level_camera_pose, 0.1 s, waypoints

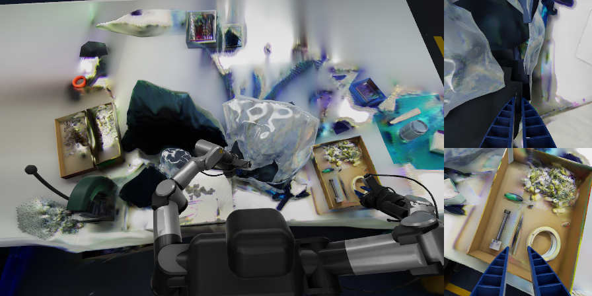R 612 1154 235, -13 87 48, 86 -14 49, 27. L 74 1260 355, 52 85 -12, -21 -1 -98, 9. Camera 1328, -1 93 36, 100 1 0
R653789309487587548586486549027 L518815339552585488479499402009

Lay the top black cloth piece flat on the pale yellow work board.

R653789309486587548586487549027 L517804335552585488478500402000
